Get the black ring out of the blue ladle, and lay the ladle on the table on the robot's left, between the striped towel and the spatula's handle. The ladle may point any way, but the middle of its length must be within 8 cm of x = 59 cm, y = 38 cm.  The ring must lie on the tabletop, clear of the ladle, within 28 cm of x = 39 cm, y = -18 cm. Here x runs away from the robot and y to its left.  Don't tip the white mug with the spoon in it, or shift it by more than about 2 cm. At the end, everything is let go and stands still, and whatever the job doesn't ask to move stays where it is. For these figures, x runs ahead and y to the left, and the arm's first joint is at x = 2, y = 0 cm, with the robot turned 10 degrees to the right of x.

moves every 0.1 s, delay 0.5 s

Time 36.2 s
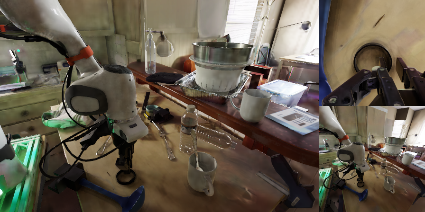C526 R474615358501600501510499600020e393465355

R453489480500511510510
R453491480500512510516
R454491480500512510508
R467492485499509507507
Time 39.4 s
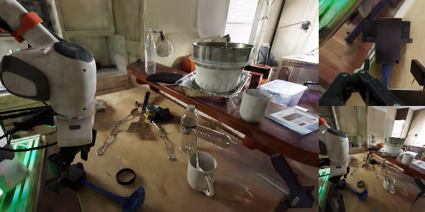C526 R438599342476597509537500593063e360461346

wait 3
R498510502
R496519504500501500500
R495526505
R495530507
R495529508
R497522508
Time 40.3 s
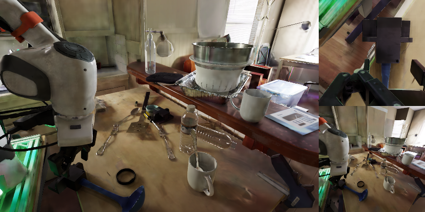C526 R438599342475596509537500593063e361461346

R498518509502501498500
R499515509502502497500
R499514509502501497500
R499514509502501497500
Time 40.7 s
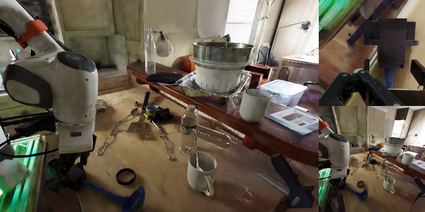C526 R436606342474596508537502593063e366461346

R499514509502501497500
R499514509503501497500
R499513508503501497500
R499510507503501497500
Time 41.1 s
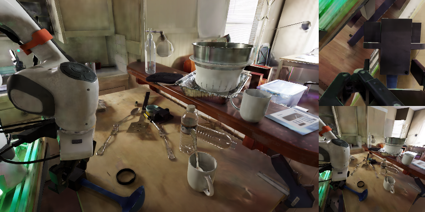C526 R435610342473596508537503593063e371461347

R500507506503500497500
R500505506503500497500
R501503506503500497500
R501503506503500497500
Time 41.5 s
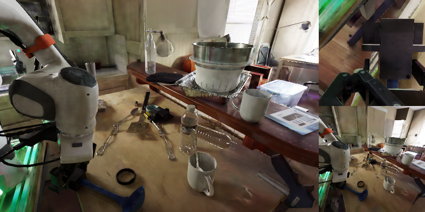C526 R435613343473596508538503593063e373461347

R501503506503500496500
R500503505502500497500
R499502503
R499500502
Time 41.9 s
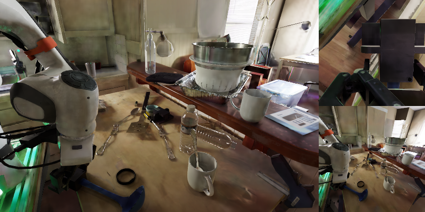C526 R435614343473596508538503592063e374461347

hold
hold
hold
hold
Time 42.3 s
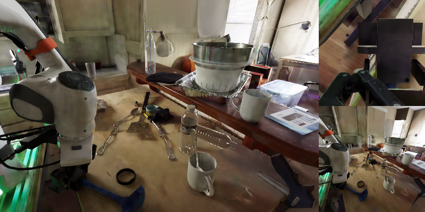C526 R435615344475596510538500593063e374461347

hold
hold
hold
hold
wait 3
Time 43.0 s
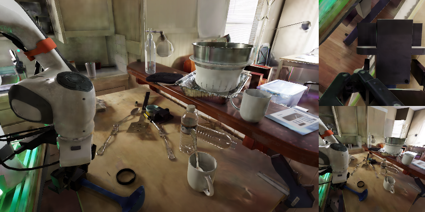C526 R435614345476597510538500593063e374461347

hold
R500500500500500500460
R500500500500500500460
R500500500500500500460
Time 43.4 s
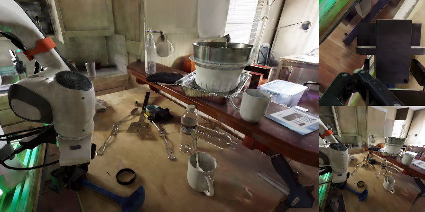C526 R435614345476597510538500593063e373461347

R500500500500500500460
R500500500500500500460
R500500500500500500460
R500500500500500500460
hold
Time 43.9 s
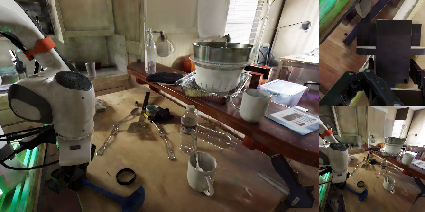C526 R435614345476597510538500593046e373461347

hold
hold
hold
R500486500
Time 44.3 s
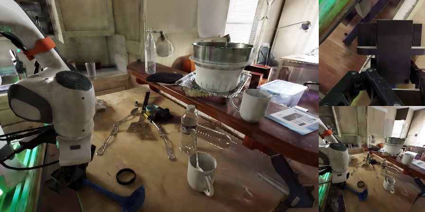C526 R435614345476597510538500593046e371461347

R500471500
R499448500
R501430500
R501426505
R500429511497502499490
R497445521496504499490
R496460528495506500490
R496476537496507501490
R496486544497507501490
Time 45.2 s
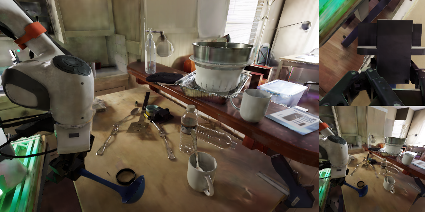C526 R435598348475596513537496593046e357462345

R496494547497507501490
R495498547497507502490
R495499547498507501490
R497500547498507501490
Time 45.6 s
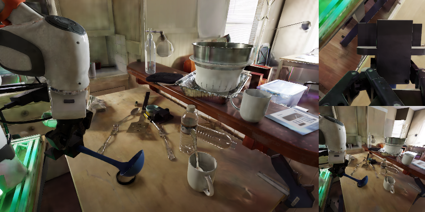C526 R434586355477597513540497592046e344464345

R498500548498508500490
R500501548498508499490
R501502549498508499490
R501503549498507500490
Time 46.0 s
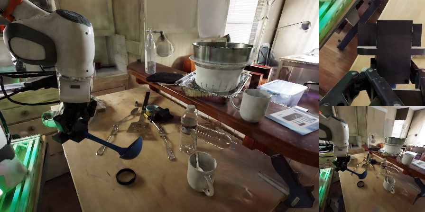C526 R432585370477596513544498590046e342465344

R501504549498507500490
R502504550497507501490
R503503551497507501490
R504503553498507501490
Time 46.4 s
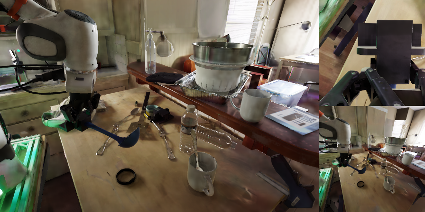C526 R430584384478596515549498587046e343464344

R505503554498507501490
R505504555498507501490
R504504556498507501490
R503504557499507501490
